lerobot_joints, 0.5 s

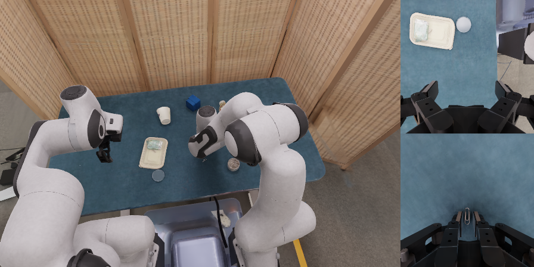R joints 13 21 7 -139 -8 160 12, 450 -76 21, 0 -1 -100, -50 -87 1, 16. L joints 4 -41 5 -154 4 112 51, 320 304 308, -1 0 -100, -100 0 1, 85. Camera -136 -11 1129, 53 -3 -85, -7 -100 0
{"right_j1.pos": 12.7, "right_j2.pos": 20.8, "right_j3.pos": 7.3, "right_j4.pos": -139.5, "right_j5.pos": -8.4, "right_j6.pos": 159.6, "right_j7.pos": 12.2, "right_grip.pos": 19, "left_j1.pos": 3.8, "left_j2.pos": -41.2, "left_j3.pos": 4.9, "left_j4.pos": -153.8, "left_j5.pos": 3.6, "left_j6.pos": 111.9, "left_j7.pos": 51.4, "left_grip.pos": 100}

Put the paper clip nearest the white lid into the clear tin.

{"right_j1.pos": 12.4, "right_j2.pos": 21.3, "right_j3.pos": 7.5, "right_j4.pos": -139.4, "right_j5.pos": -8.0, "right_j6.pos": 160.2, "right_j7.pos": 12.2, "right_grip.pos": 0, "left_j1.pos": 3.8, "left_j2.pos": -41.2, "left_j3.pos": 4.9, "left_j4.pos": -153.8, "left_j5.pos": 3.6, "left_j6.pos": 111.9, "left_j7.pos": 51.4, "left_grip.pos": 100}
